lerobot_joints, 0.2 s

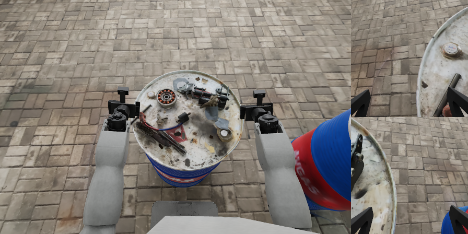R joints 7 -8 -1 97 1 -41 -1, 587 -301 108, 77 -12 -63, -1 -99 17, 89. L joints -7 9 1 -98 0 39 -1, 593 304 124, 79 10 -60, 1 -99 -16, 89. Torso joints -40. Base. Head 0 64. Camera 162 59 834, 45 1 -89, 1 -100 -1
{"right_j1.pos": 6.5, "right_j2.pos": -8.5, "right_j3.pos": -0.7, "right_j4.pos": 97.1, "right_j5.pos": 0.8, "right_j6.pos": -40.6, "right_j7.pos": -0.9, "right_grip.pos": 99, "left_j1.pos": -6.6, "left_j2.pos": 9.0, "left_j3.pos": 1.0, "left_j4.pos": -98.4, "left_j5.pos": 0.0, "left_j6.pos": 39.3, "left_j7.pos": -0.5, "left_grip.pos": 99, "t1.pos": -40.3, "forward.pos": 0.0, "left.pos": 0.0, "turn_left.pos": 0.0, "pan.pos": 0.0, "tilt.pos": 63.5}

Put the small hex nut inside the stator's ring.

{"right_j1.pos": 6.5, "right_j2.pos": -8.5, "right_j3.pos": -0.7, "right_j4.pos": 97.1, "right_j5.pos": 0.8, "right_j6.pos": -40.6, "right_j7.pos": -0.9, "right_grip.pos": 99, "left_j1.pos": -6.6, "left_j2.pos": 9.0, "left_j3.pos": 1.0, "left_j4.pos": -98.4, "left_j5.pos": 0.0, "left_j6.pos": 39.3, "left_j7.pos": -0.5, "left_grip.pos": 99, "t1.pos": -40.3, "forward.pos": 10.0, "left.pos": 1.5, "turn_left.pos": 0.0, "pan.pos": 0.0, "tilt.pos": 63.5}
